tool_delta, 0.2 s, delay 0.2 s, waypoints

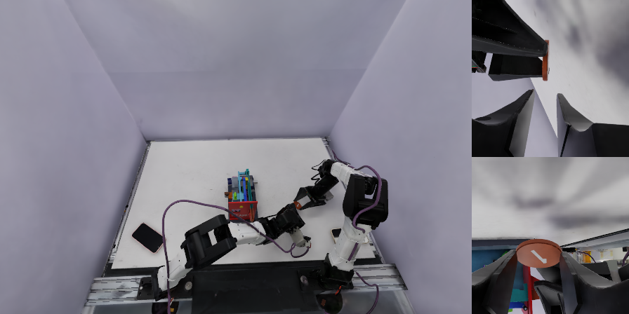R 300 826 364, -45 86 -25, 36 -8 -93, 45. L 253 806 336, 70 51 50, -46 86 -23, 26. Camera 878, 0 79 62, 100 0 0

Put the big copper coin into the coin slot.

R500500500500500501489 L501499524499500500499
